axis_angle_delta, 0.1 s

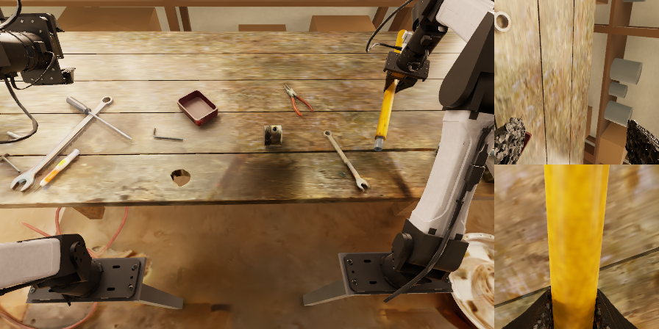R 479 -431 72, 13 -5 -99, -40 -92 -1, 25. L 390 355 252, 84 6 -54, 54 1 84, 69. Camera -81 1 561, 53 -2 -85, -2 -100 1

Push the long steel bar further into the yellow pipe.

right position: -2.6 0.8 -3.1; rotation: 0.38 0.91 0.19 8.2; gripper: 0.0
left position: 0.0 0.0 0.0; rotation: -0.13 0.99 0.02 0.1; gripper: 7.0
